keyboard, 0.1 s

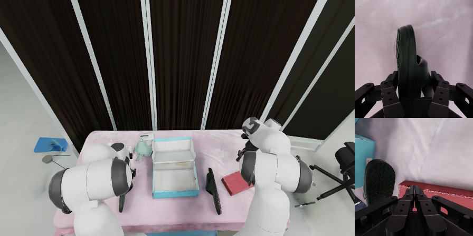R 421 1011 639, -44 88 -17, 82 47 32, 2. L -295 1095 545, -2 100 -1, 100 2 5, 52. Camera 1165, 2 71 70, 100 -2 0

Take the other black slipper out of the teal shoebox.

R> x1 L> z33
